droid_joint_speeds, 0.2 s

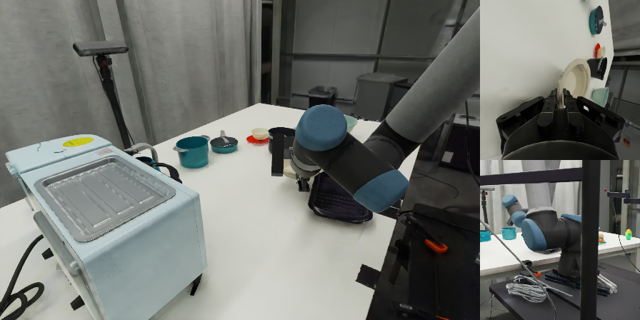R joints -188 -71 136 -183 -125 -42, 479 -77 87, 30 -63 -72, 30 -65 70, 13. Camera 290 499 435, 49 -74 -46, -84 -54 -3

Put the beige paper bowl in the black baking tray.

[-0.07, -0.26, 0.39, 0.13, -0.21, 0.45, 0.84]
